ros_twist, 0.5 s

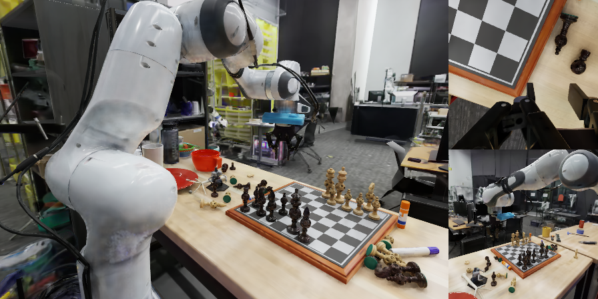R 666 136 135, -1 0 -100, -39 92 0, 43. Camera -99 -388 398, 64 72 -25, 75 -66 0

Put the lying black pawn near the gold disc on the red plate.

twist: {linear: {x: -0.010, y: 0.063, z: -0.073}, angular: {x: 0.00, y: -0.01, z: -0.30}}
gripper: {position: 0.043}
